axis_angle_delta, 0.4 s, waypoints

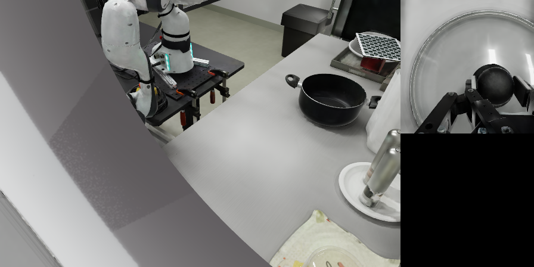R 73 -433 -144, -47 1 -88, 3 100 0, 46. Camera 891 -884 783, -49 57 -67, 76 65 0

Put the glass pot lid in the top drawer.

position: 1.2 0.2 5.4; rotation: 0.53 -0.32 0.79 0.4; gripper: 5.8
